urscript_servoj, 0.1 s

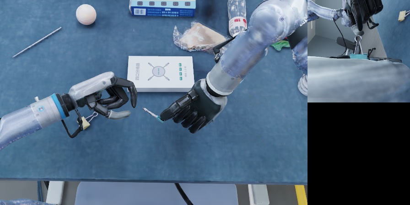R joints 48 -107 83 -90 69 96 -73, 262 -5 148, -28 96 -8, 30 1 -95, 29, tips -14 102 104, -34 128 127, -33 76 79, -49 76 68, -62 75 55. L joints -40 -94 8 -67 108 75 -61, 279 64 151, -49 -86 -16, 82 -51 24, 12, tips 3 100 105, 23 115 136, 30 74 94, 41 75 75, 56 74 64. Camera -4 2 715, 47 2 -88, 5 -100 0
servoj([0.8335, -1.8682, 1.4520, -1.5661, 1.2049, 1.6733, -1.2658]) # right
rq_move(182) # right
set_thumb([-0.014, 0.102, 0.104]) # right
set_index([-0.034, 0.128, 0.127]) # right
set_middle([-0.033, 0.076, 0.079]) # right
set_ring([-0.049, 0.076, 0.068]) # right
set_little([-0.062, 0.075, 0.055]) # right
servoj([-0.6993, -1.6464, 0.1334, -1.1735, 1.8884, 1.3119, -1.0578]) # left
rq_move(225) # left
set_thumb([0.003, 0.100, 0.105]) # left
set_index([0.023, 0.115, 0.136]) # left
set_middle([0.030, 0.074, 0.094]) # left
set_ring([0.041, 0.075, 0.075]) # left
set_little([0.056, 0.074, 0.064]) # left

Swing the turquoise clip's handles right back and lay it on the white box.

servoj([0.8335, -1.8683, 1.4523, -1.5661, 1.2049, 1.6734, -1.2629]) # right
rq_move(217) # right
set_thumb([-0.014, 0.101, 0.104]) # right
servoj([-0.7024, -1.6494, 0.1286, -1.1937, 1.8829, 1.2987, -1.0352]) # left
rq_move(230) # left
